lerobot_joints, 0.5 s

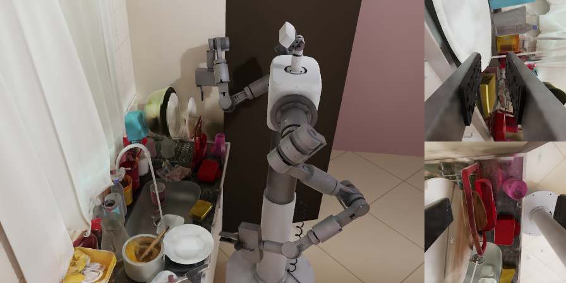R joints 151 -104 -55 -109 -70 140 19, 401 -430 342, -1 0 -100, -100 2 1, 94. L joints -38 -106 77 -109 -117 42 46, 244 325 88, 94 -28 -18, 14 -14 98, 20. Camera 116 1552 1426, 12 -82 -56, -99 -14 0
{"right_j1.pos": 150.9, "right_j2.pos": -104.0, "right_j3.pos": -54.9, "right_j4.pos": -109.3, "right_j5.pos": -69.9, "right_j6.pos": 140.3, "right_j7.pos": 19.5, "right_grip.pos": 100, "left_j1.pos": -37.9, "left_j2.pos": -105.8, "left_j3.pos": 76.7, "left_j4.pos": -109.4, "left_j5.pos": -116.9, "left_j6.pos": 42.1, "left_j7.pos": 46.2, "left_grip.pos": 21}

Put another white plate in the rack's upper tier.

{"right_j1.pos": 150.9, "right_j2.pos": -104.0, "right_j3.pos": -54.9, "right_j4.pos": -109.3, "right_j5.pos": -69.9, "right_j6.pos": 140.3, "right_j7.pos": 19.5, "right_grip.pos": 100, "left_j1.pos": -39.9, "left_j2.pos": -111.4, "left_j3.pos": 69.4, "left_j4.pos": -100.9, "left_j5.pos": -131.2, "left_j6.pos": 41.1, "left_j7.pos": 53.4, "left_grip.pos": 31}
